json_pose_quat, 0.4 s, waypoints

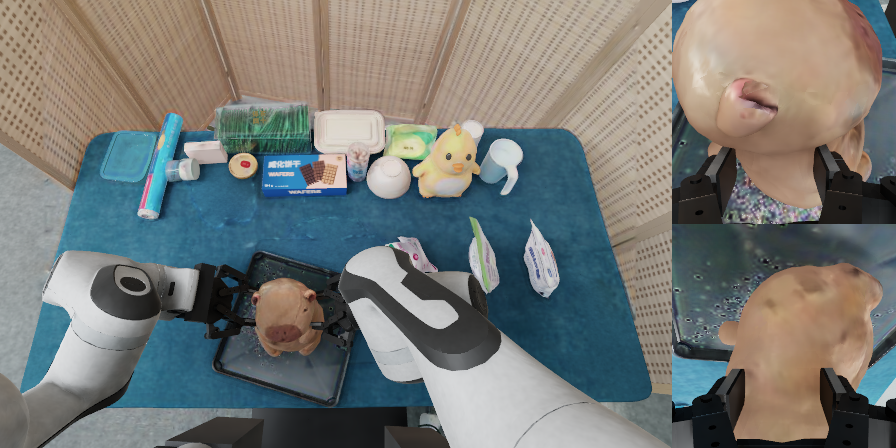R 334 9 132, 1 70 -72, -100 2 0, 45. L 335 139 136, 0 -70 -71, -100 1 -1, 45. Camera 242 -30 869, 35 2 -94, 4 -100 0
{"right": {"position": [0.334, 0.009, 0.132], "rotation": [0.268, -0.647, 0.663, 0.264], "gripper": 0.045}, "left": {"position": [0.335, 0.139, 0.136], "rotation": [0.267, 0.650, -0.660, 0.268], "gripper": 0.045}}

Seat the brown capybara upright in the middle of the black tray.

{"right": {"position": [0.330, 0.013, 0.123], "rotation": [0.271, -0.648, 0.659, 0.270]}, "left": {"position": [0.332, 0.131, 0.125], "rotation": [0.270, 0.647, -0.660, 0.270]}}
